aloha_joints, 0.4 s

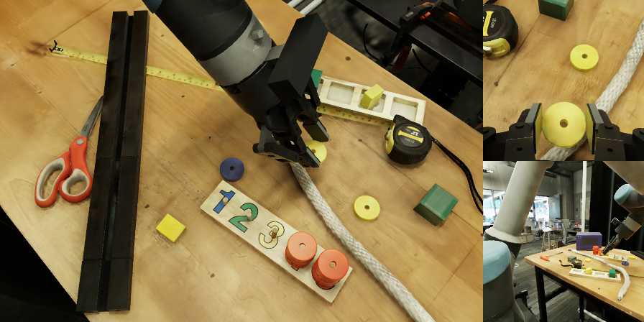R joints -204 -65 95 -89 -67 -147, 543 14 81, -27 55 -79, 90 44 0, 33. Camera 780 149 538, -30 -35 -89, -75 67 -1
[-3.557, -1.132, 1.652, -1.553, -1.165, -2.559, 0.39]

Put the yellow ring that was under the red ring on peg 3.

[-3.531, -1.063, 1.587, -1.688, -1.055, -2.287, 0.24]
